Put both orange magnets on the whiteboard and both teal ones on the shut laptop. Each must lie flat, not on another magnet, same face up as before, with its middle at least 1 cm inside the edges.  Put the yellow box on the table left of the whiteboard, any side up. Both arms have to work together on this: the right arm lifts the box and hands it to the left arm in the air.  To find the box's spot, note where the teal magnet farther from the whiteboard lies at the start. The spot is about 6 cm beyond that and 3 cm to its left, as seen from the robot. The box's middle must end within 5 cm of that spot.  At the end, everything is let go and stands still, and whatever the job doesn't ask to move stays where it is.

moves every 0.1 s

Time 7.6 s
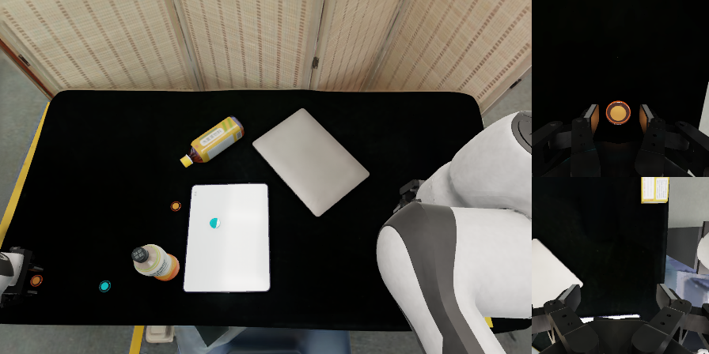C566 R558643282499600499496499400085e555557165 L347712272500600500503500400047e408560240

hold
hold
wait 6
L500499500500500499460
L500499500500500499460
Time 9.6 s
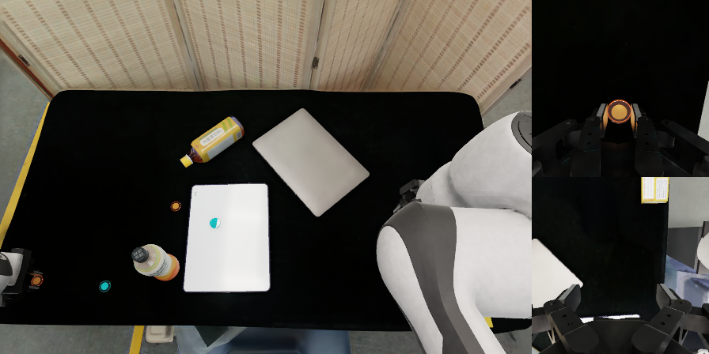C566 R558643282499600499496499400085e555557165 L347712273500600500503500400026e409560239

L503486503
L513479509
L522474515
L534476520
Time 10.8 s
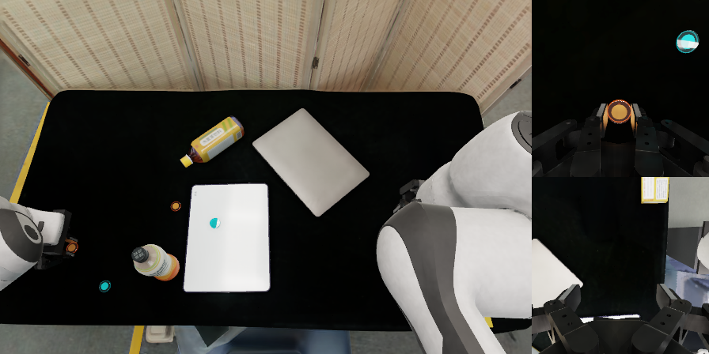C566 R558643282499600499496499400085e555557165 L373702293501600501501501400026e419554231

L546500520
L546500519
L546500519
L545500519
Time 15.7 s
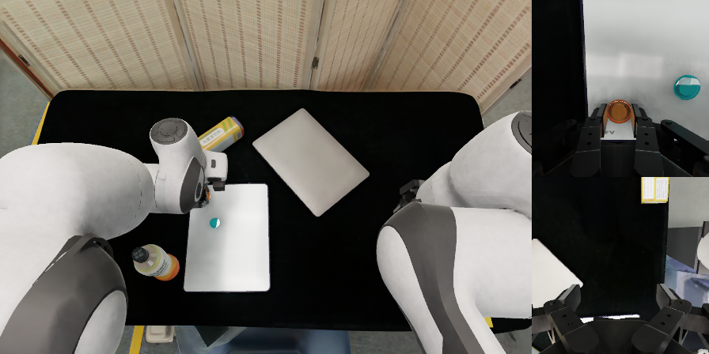C566 R558643282499600499496499400085e555557165 L453710330500600500503500400026e444564251

L499498498
L500498498
L500498498
L500498498500500500521
L500498498500500500521
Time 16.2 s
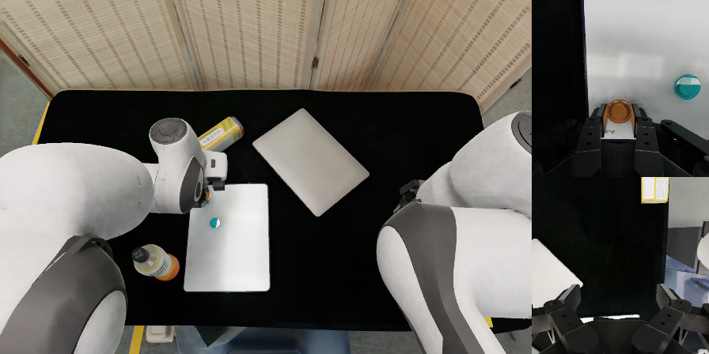C566 R558643282499600499496499400085e555557165 L452710330500600500503500400030e444564251

L500499498500500500521
L500500497499500500513
L499500497
L499501497
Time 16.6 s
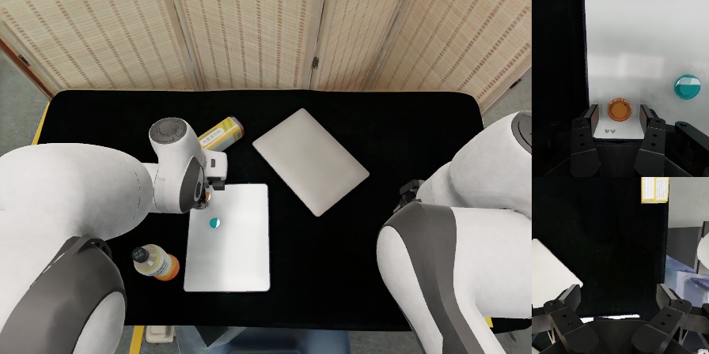C566 R558643282499600499496499400085e555557165 L453710330500600500503500400047e444564250

L499500497
L500500498
hold
hold
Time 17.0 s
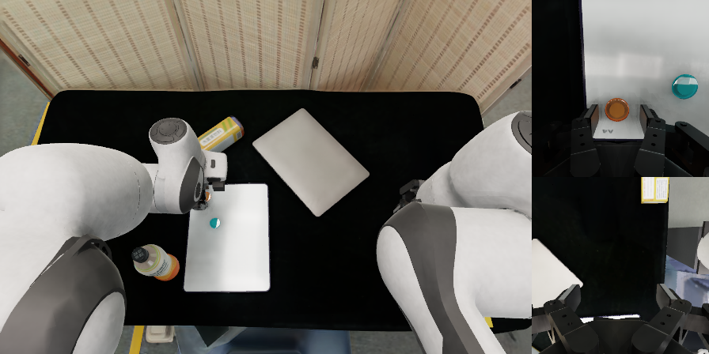C566 R558643282499600499496499400085e555557165 L452710329500600499503499400047e444563250

hold
hold
L499493500
L498485500
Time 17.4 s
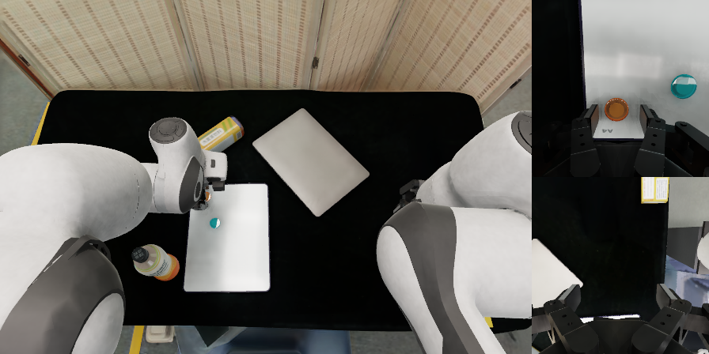C566 R558643282499600499496499400085e555557165 L452709329500600499503499400047e444563249

L489476498500505498500
L482469496500509496500
L471471493499516493500
L462476490499520490500
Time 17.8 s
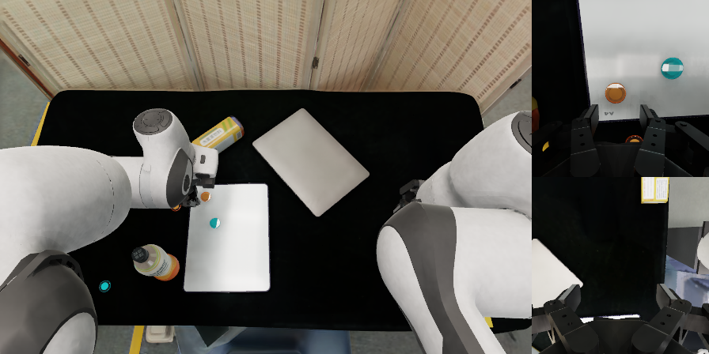C566 R558643282499600499496499400085e555557165 L447702328503600498494498400047e440560245

L460487489499520488500
L465496489499518489500
L474502490499516490500
L488504494500511493500
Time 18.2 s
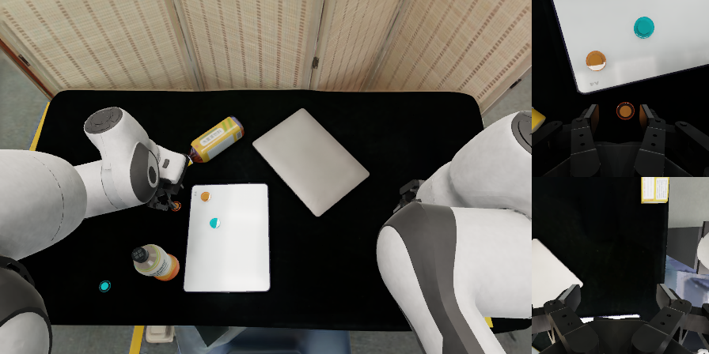C566 R558643282499600499496499400085e555557165 L435699325511599495477498403047e434557242

L494506497500508494500
L497507498500506495500
L496508499500505495500
L495509500500504496500
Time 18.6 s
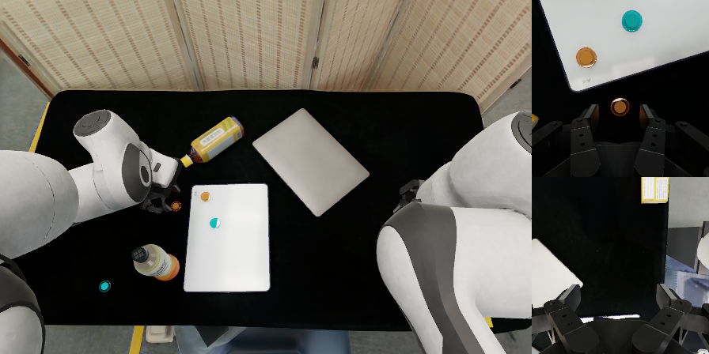C566 R558643282499600499496499400085e555557165 L433700323514599494471498404047e433557242

L495510501500504496500
L497512502500503497500
L498514502501502497500
L499516503
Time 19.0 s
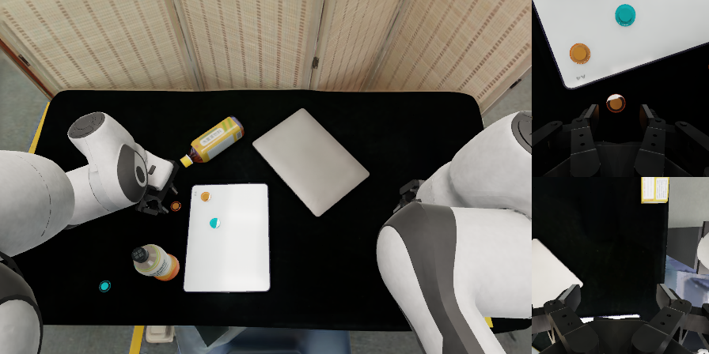C566 R558643282499600499496499400085e555557165 L431701322515599493469498405047e432558243

L500514504
L500512505
L501510506
L501509507
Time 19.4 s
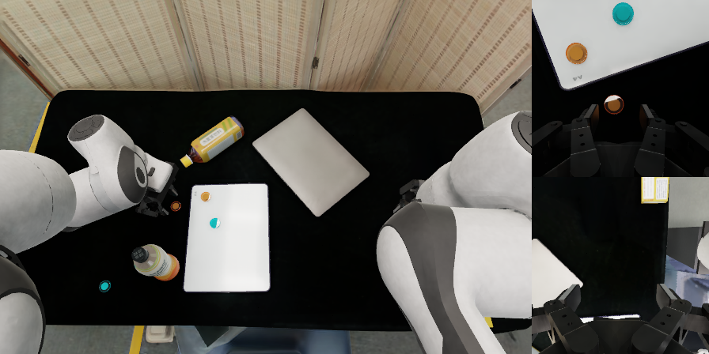C566 R558643282499600499496499400085e555557165 L431703322516599493468499405047e432558244

L501508506
L500506505
L500503504
L500500504
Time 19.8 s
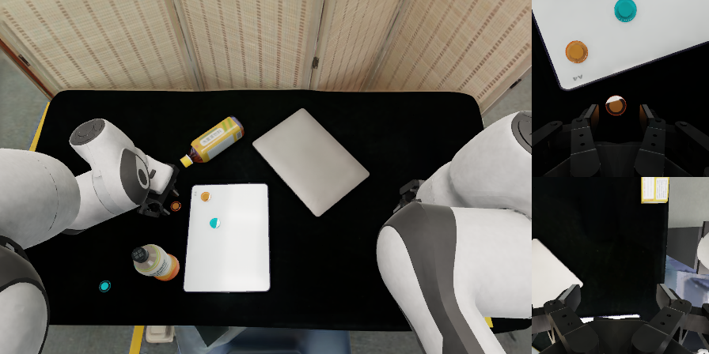C566 R558643282499600499496499400085e555557165 L431705322516598494468500405047e431559245

L500498504
L501498503
hold
hold
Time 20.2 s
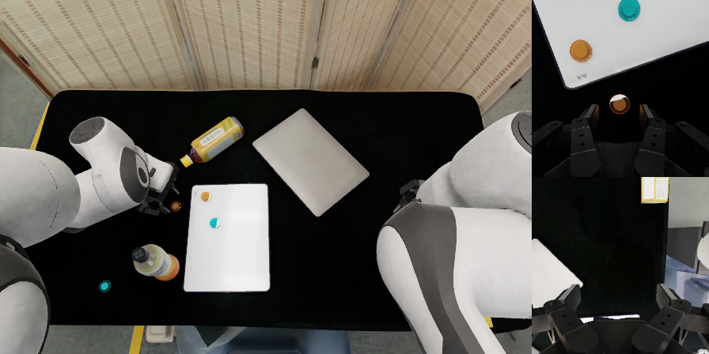C566 R558643282499600499496499400085e555557165 L431705324516599495468501405047e431559246

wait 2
L501506498
L502510498
L502513499
L501511500
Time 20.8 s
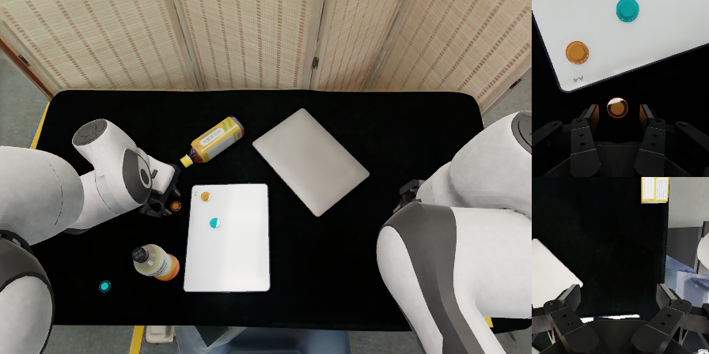C566 R558643282499600499496499400085e555557165 L431707323517598494469500405047e432560247

L500510502
L499510503
L499510503
L498510503
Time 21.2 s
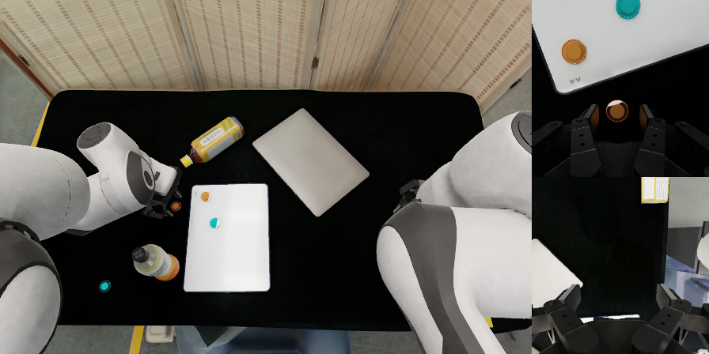C566 R558643282499600499496499400085e555557165 L432710323517598494469499405047e432561249

L498510502
L498508502
L499505503
L499502503
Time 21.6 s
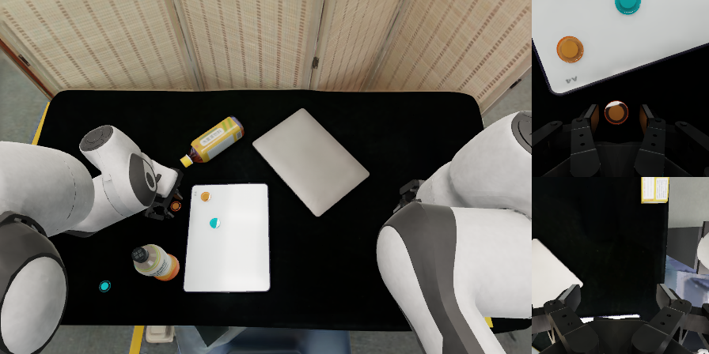C566 R558643282499600499496499400085e555557165 L432712322517598494469499405047e432563251

L499500503
L499500503
L499500502
hold
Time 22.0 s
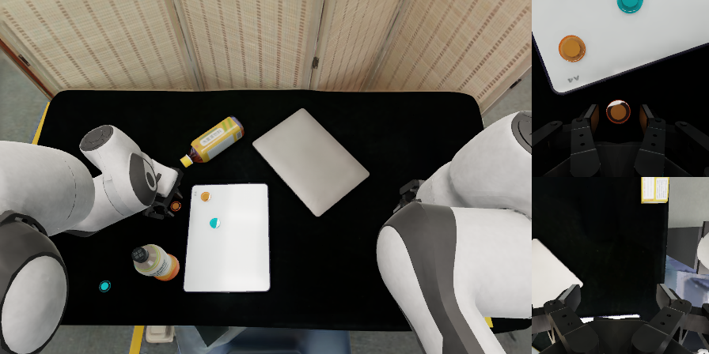C566 R558643282499600499496499400085e555557165 L431712323517598494468500405047e432563251

hold
hold
hold
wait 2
L500501499
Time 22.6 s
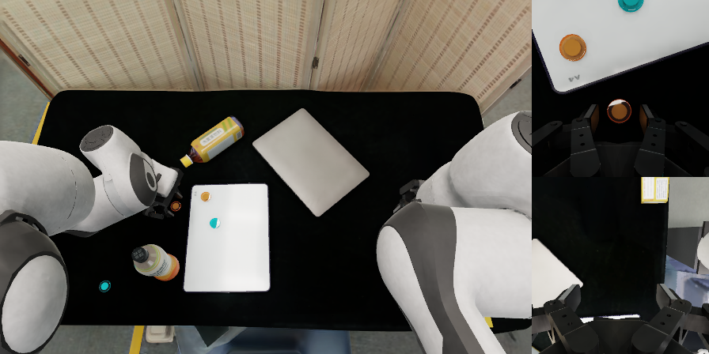C566 R558643282499600499496499400085e555557165 L431712323517598495468500405047e432563251

L500501499499500500460
L500501499499500500460
L500501499499500500460
L500500499499500500466
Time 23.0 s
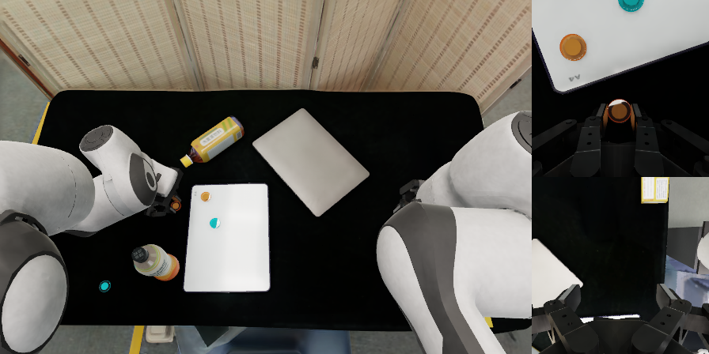C566 R558643282499600499496499400085e555557165 L431712323517598495468500405026e432563251

L500501499499500500474
L500501499499500500474
L500501499499500500474
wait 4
L502493499
L503486499
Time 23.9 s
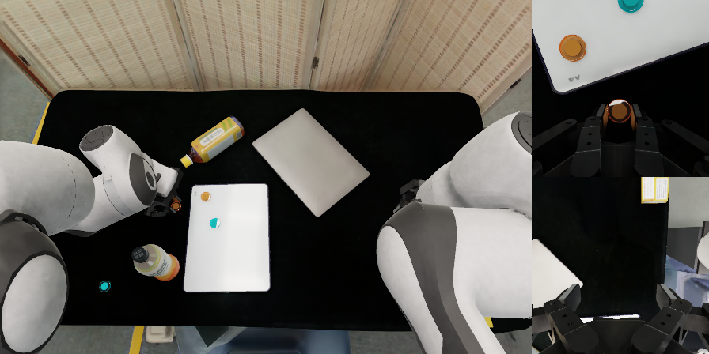C566 R558643282499600499496499400085e555557165 L431712323517598494468500405026e432563251

L513476501
L522467503
L533464504
L542465504
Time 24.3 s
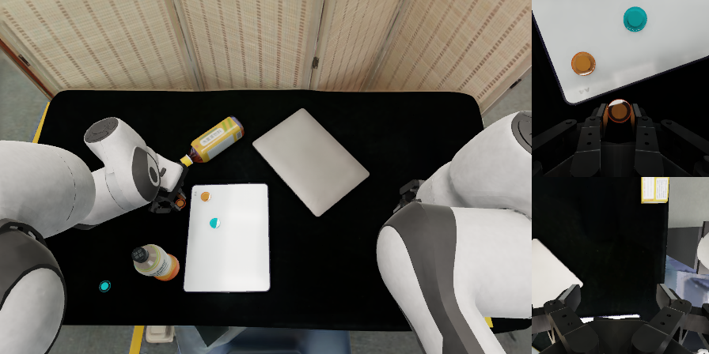C566 R558643282499600499496499400085e555557165 L437707324517598493468499405026e433561249

L547472504
L548479503
L547487503
L545492504
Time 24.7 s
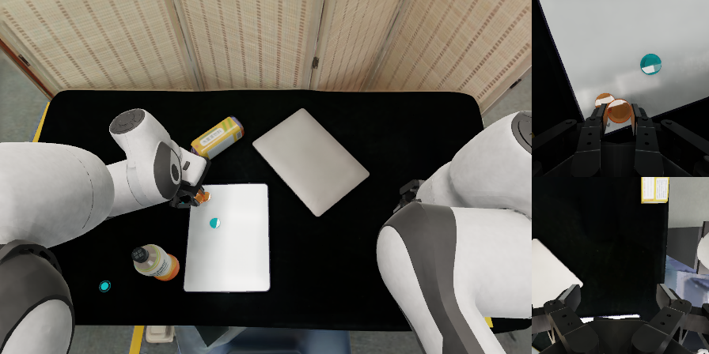C566 R558643282499600499496499400085e555557165 L452703326518598493467499406026e437560246

L542497504
L537501506
L530504507
L523508508502498502490
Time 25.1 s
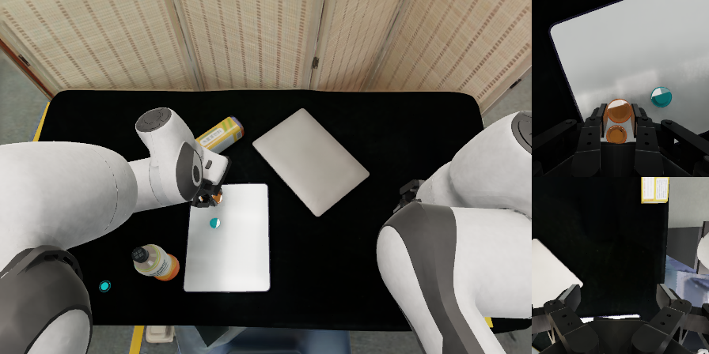C566 R558643282499600499496499400085e555557165 L463704326518598492467498406026e440561247

L517509509502498502490
L514508509503498502490
L512507509503498502490
L509503508503498502490
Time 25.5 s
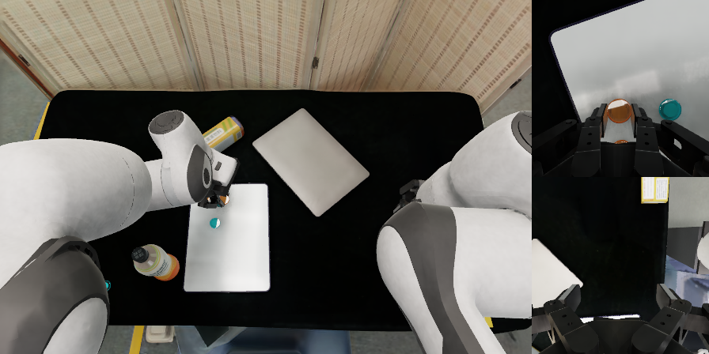C566 R558643282499600499496499400085e555557165 L466707326517598492467498405026e442563250

L507502508503499501490
L506502508503499501490
L506503508503499501490
L505502507503498501490
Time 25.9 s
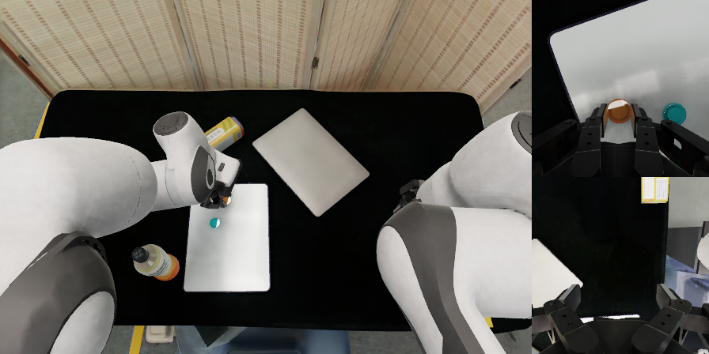C566 R558643282499600499496499400085e555557165 L468709327517598491467497406026e442564252

L504502507503498501490
L504502507503498501490
L504500507503498501490
L504498507503498501490
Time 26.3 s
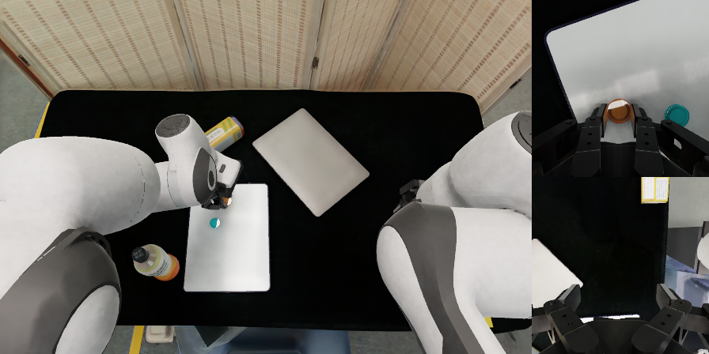C566 R558643282499600499496499400085e555557165 L468711327517598491467497406026e443565253

L504497507503498501490
L504496507503498501490
L504496507503498501490
L504496507503498501490
L503497506503499501490
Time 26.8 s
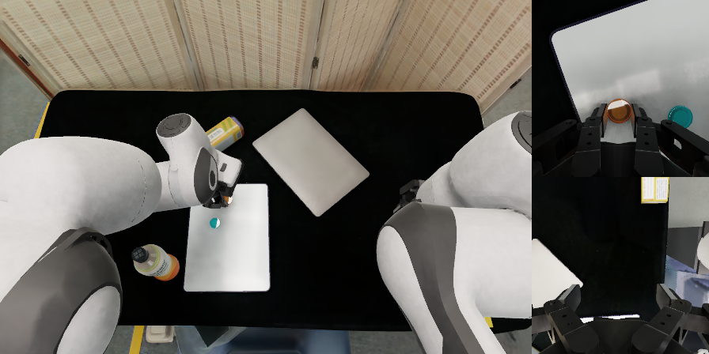C566 R558643282499600499496499400085e555557165 L468710328517598493469499405026e443565253

L502498503
hold
L498499500
L497499499
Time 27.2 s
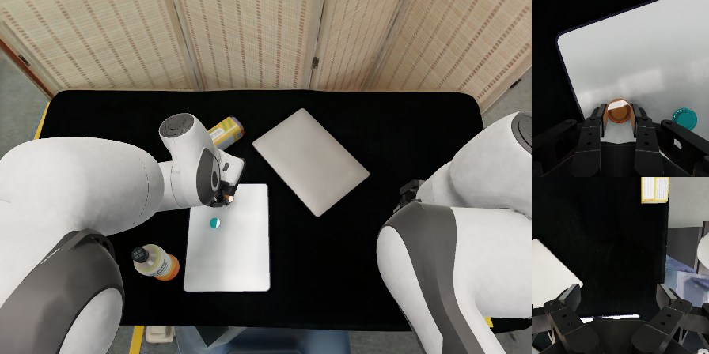C566 R558643282499600499496499400085e555557165 L469710329516598494469500405026e443565253

L497499499
L497499499
L497499499
L498499499
L498499499
hold
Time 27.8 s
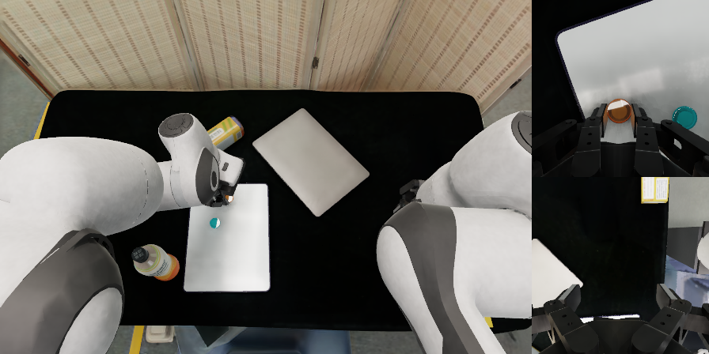C566 R558643282499600499496499400085e555557165 L469710329516599494469500405026e443565253

hold
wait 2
L500499498500500500521
L500499498500500500521
L500499498500500500521
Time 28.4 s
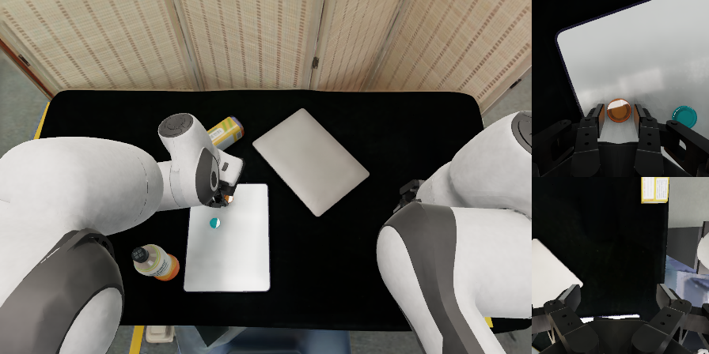C566 R558643282499600499496499400085e555557165 L469710329516599494469500405038e443565253

L500499498500500500513
hold
hold
hold
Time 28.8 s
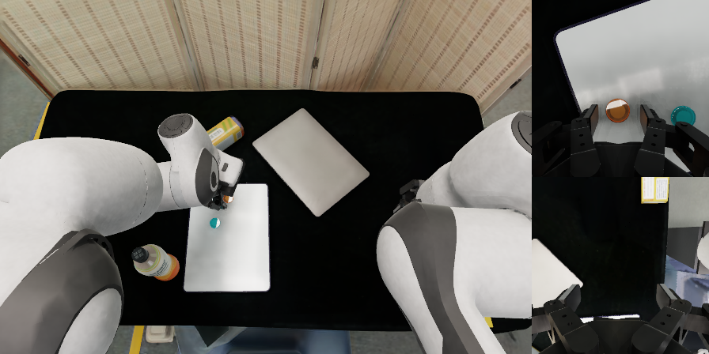C566 R558643282499600499496499400085e555557165 L468710328516599494469500405047e443565252

hold
hold
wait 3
L497493500
L494486500
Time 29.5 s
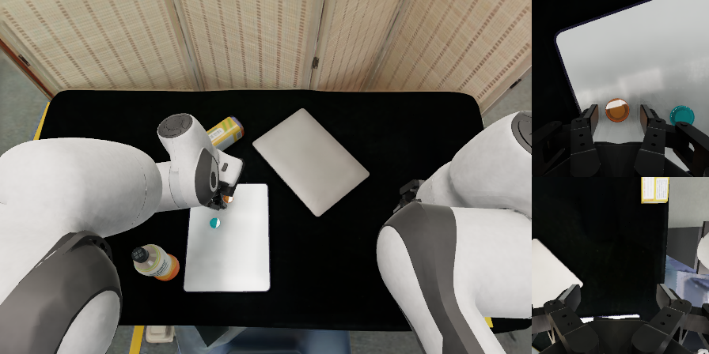C566 R558643282499600499496499400085e555557165 L468709328516599495469500405047e443564252

L481480499
L469476497
L458478494
L451481492
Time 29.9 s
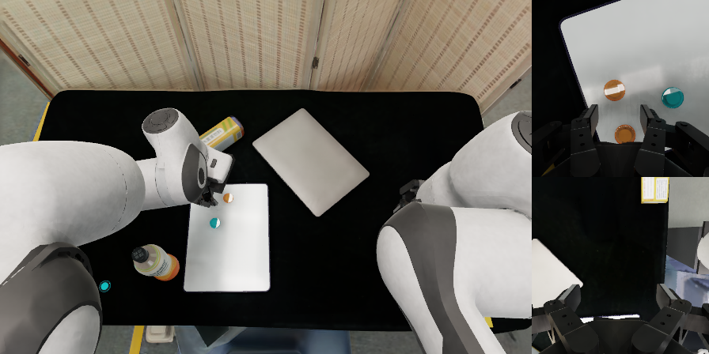C566 R558643282499600499496499400085e555557165 L461704329515599496470501404047e440561248

L448486489
L449489487499502501500
L450492486499503501500
L452494485499503501500
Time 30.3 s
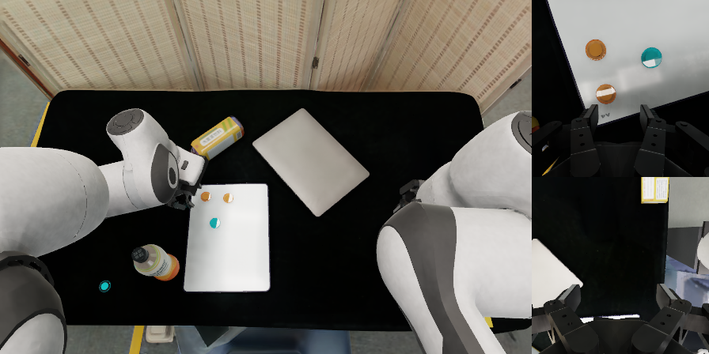C566 R558643282499600499496499400085e555557165 L446701326514599496471501404047e436558244

L453495484499503501500
L452496483499502502500
L452496482500502502500
L453497481500502502500
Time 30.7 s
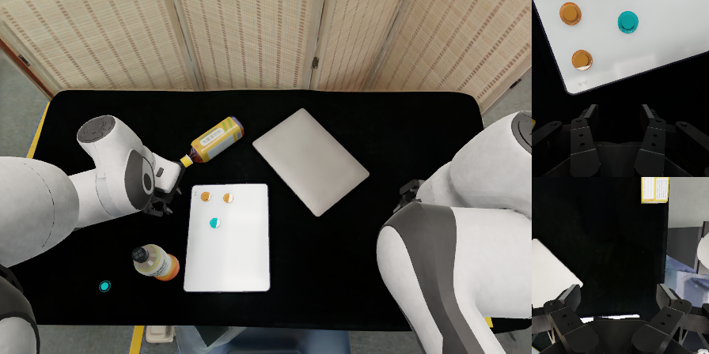C566 R558643282499600499496499400085e555557165 L432700321511599496471499404047e432557240

L453497480501503502500
L453498480501503502500
L454499479502502502500
L454499477502502502500
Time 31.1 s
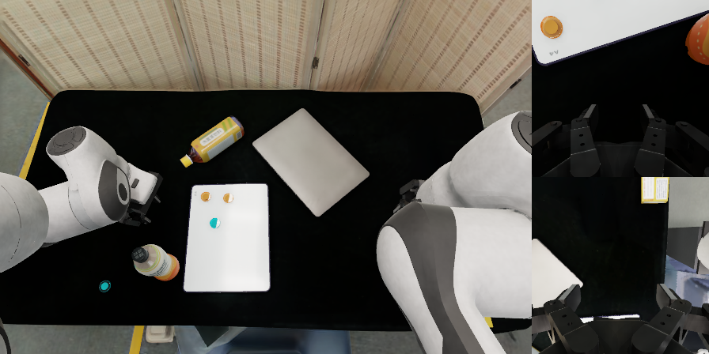C566 R558643282499600499496499400085e555557165 L419700315509600496470499404047e429555237

L456500475502502503500
L457500473502502503500
L459499471502502503500
L460499469502502503500
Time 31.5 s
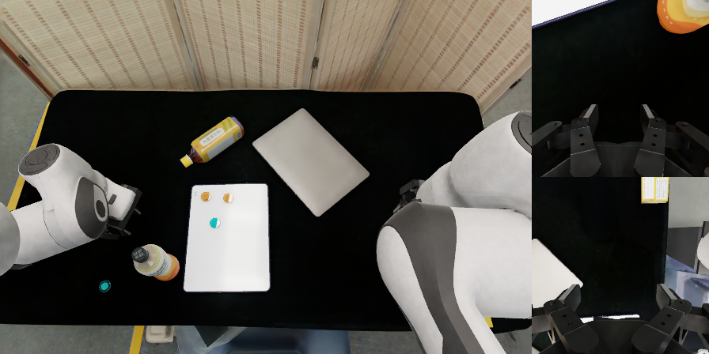C566 R558643282499600499496499400085e555557165 L407701307505600497471499404047e426553232

L462499466502502502500
L464499463502502502500
L468500460502502502500
L471499458502502502500
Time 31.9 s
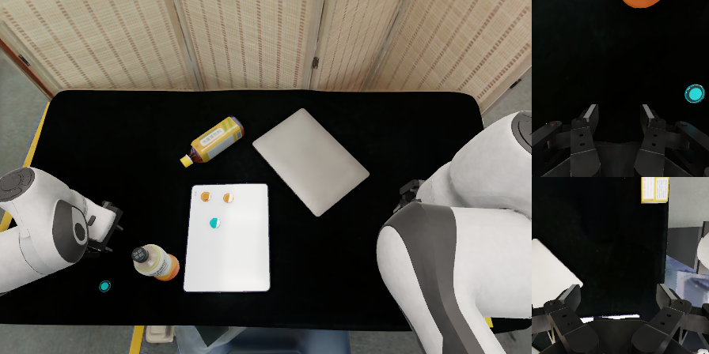C566 R558643282499600499496499400085e555557165 L397701296502600498471498404047e424552227

L476499456502502502500
L479499454502502502500
L485500455502502501500
L490500459
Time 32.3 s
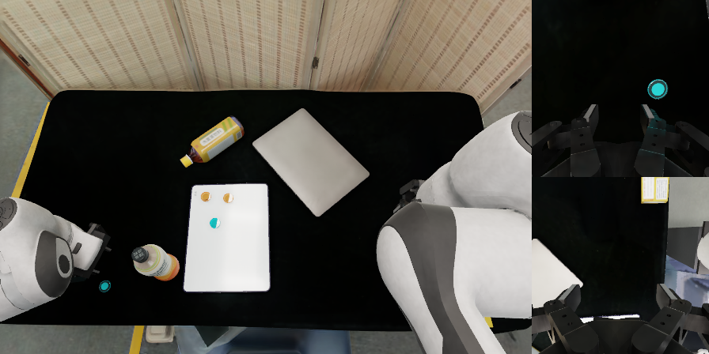C566 R558643282499600499496499400085e555557165 L392702282500600498470498405047e422550219

L493499465
L495498477
L496499482
L496500485
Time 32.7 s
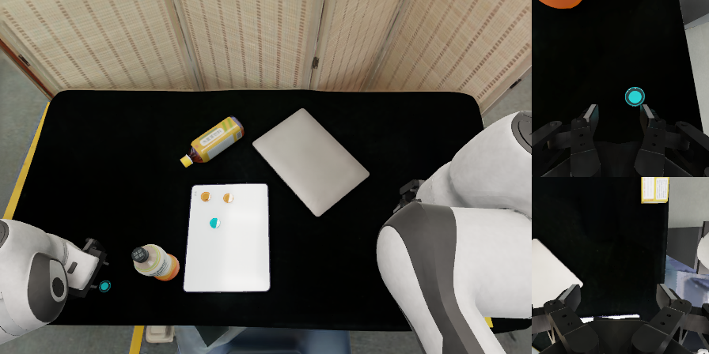C566 R558643282499600499496499400085e555557165 L392703275501600499470499405047e422549213

L496502486
L496502486
L495502488
L495503490
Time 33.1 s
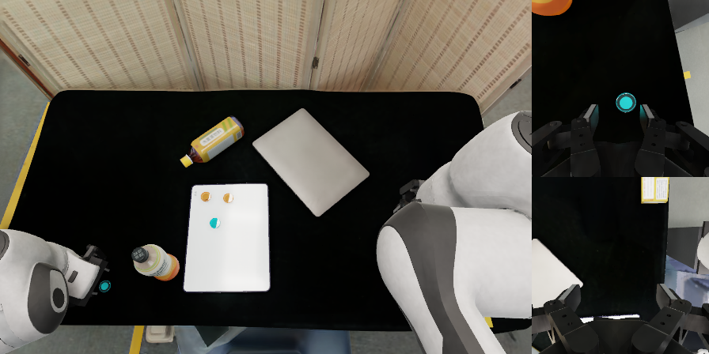C566 R558643282499600499496499400085e555557165 L393703271501600499469499405047e422549212

L495504491
L495506492
L494505494
L493504495
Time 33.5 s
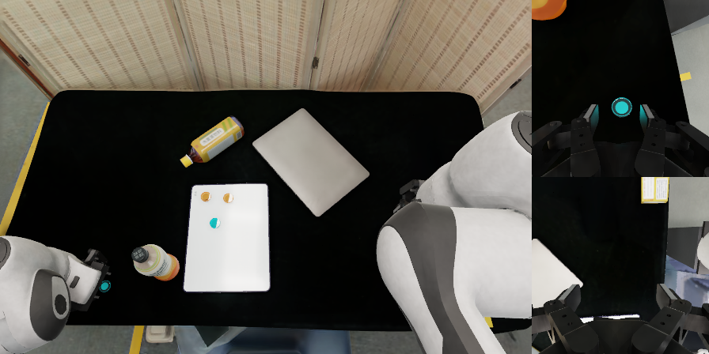C566 R558643282499600499496499400085e555557165 L394704269501600500470500405047e422549211

L492503497
L492503498
L492502498
L492502498
L492503498
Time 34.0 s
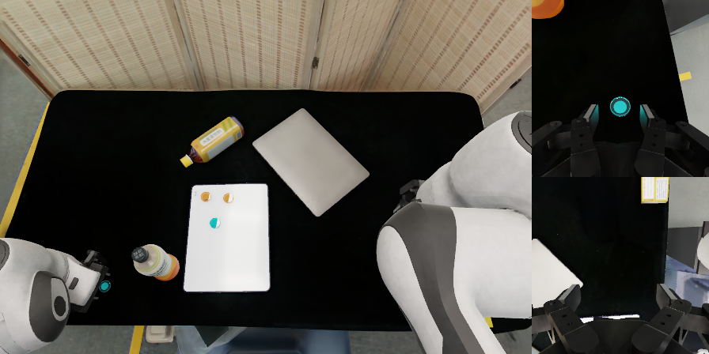C566 R558643282499600499496499400085e555557165 L393704269501600500469500405047e422549211

L494503499
L496502500
L498502501
L499501502
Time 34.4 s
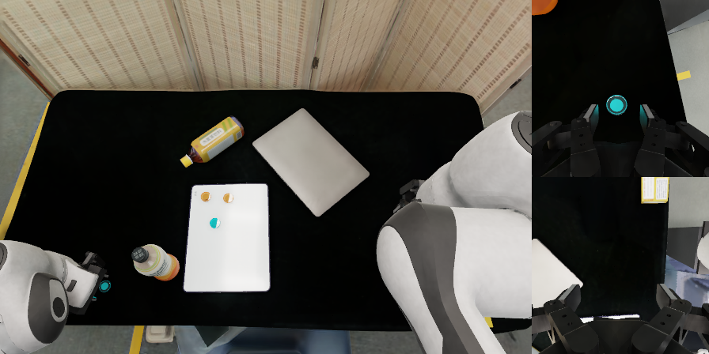C566 R558643282499600499496499400085e555557165 L392705268501600500469500405047e422549212

L499500502
L499499503
L499499503
L500499502
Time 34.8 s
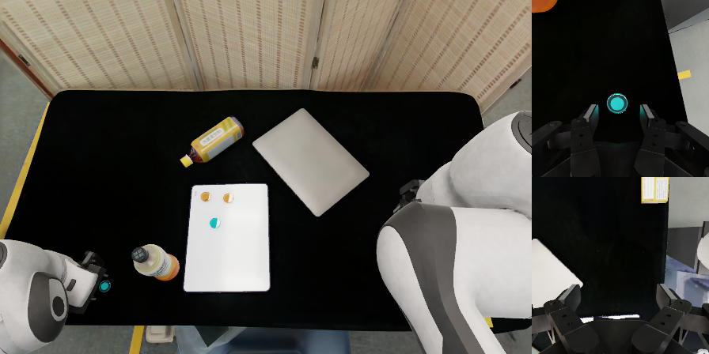C566 R558643282499600499496499400085e555557165 L392705269500600500469500405047e422549213

hold
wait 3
L502506500
L502510500
L502514501
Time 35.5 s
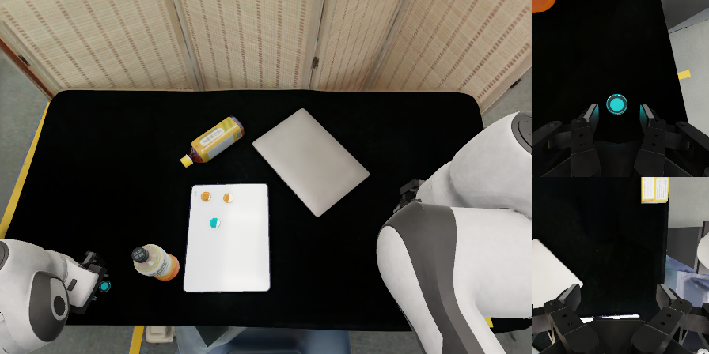C566 R558643282499600499496499400085e555557165 L392706269500600499469499405047e421550214

L501512502
L500511502
L499511502
L498510502
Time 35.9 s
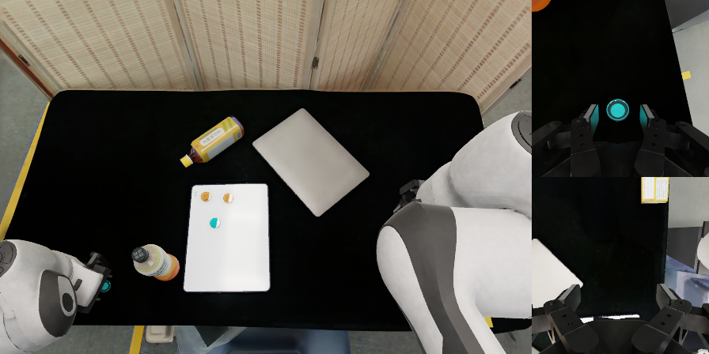C566 R558643282499600499496499400085e555557165 L393709269501600499468499405047e421551220

L498511502
L498511501
L498508501
L499505502
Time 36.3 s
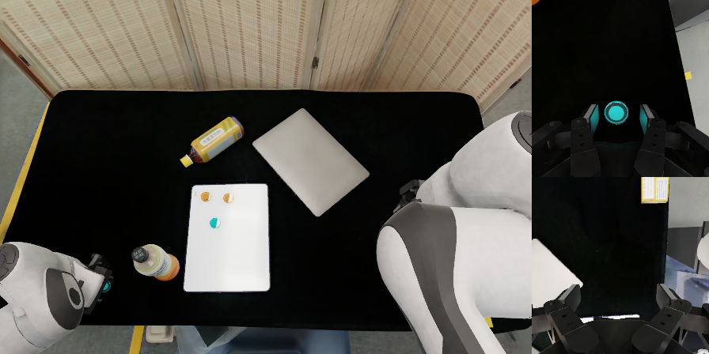C566 R558643282499600499496499400085e555557165 L392712268501600499469499405047e420552224

L500503503
L500501504
L501500503
L501500503
